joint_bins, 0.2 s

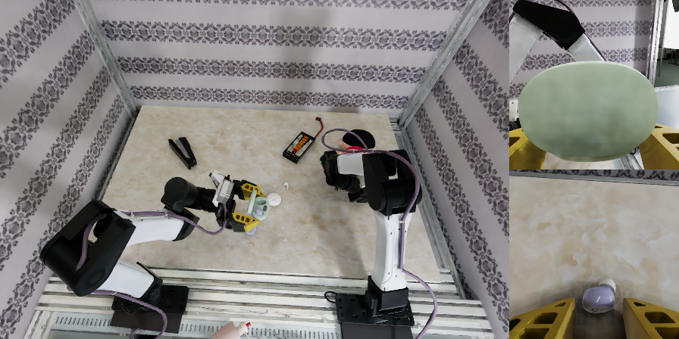R joints 11 129 77 -46 56 99, 379 -372 12, 8 -83 -55, -99 -10 1, 31. L joints -28 84 24 81 69 -20, 168 20 257, -20 -97 12, -98 20 -1, 58. Camera -122 17 837, 57 2 -82, 5 -100 1

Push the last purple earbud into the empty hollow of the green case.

123 120 124 135 115 115 83 128 128 128 128 128 128 139
